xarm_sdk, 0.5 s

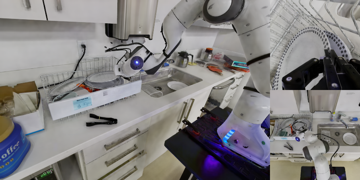R 721 215 268, 79 -25 -56, -59 -55 -60, 9. Camera -38 701 669, 66 -56 -50, -60 -79 9
arm.set_servo_cartesian([720.8, 215.2, 267.8, -133.3, -35.2, -78.7])
arm.set_gripper_position(86)

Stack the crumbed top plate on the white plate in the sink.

arm.set_servo_cartesian([704.5, 213.7, 354.2, -111.8, -18.6, -87.8])
arm.set_gripper_position(0)
